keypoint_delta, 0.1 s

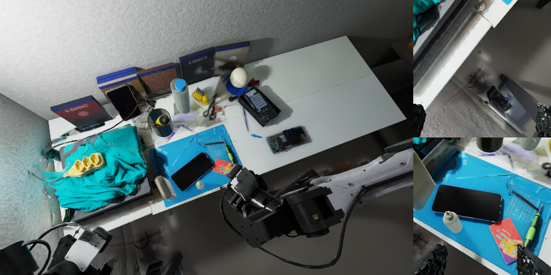R 71 594 71, -57 64 51, 66 -1 75, 57. L -265 578 -101, 17 94 29, 86 0 -51, 88. Camera 768, 1 94 33, 100 -1 0

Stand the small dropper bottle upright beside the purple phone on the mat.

done
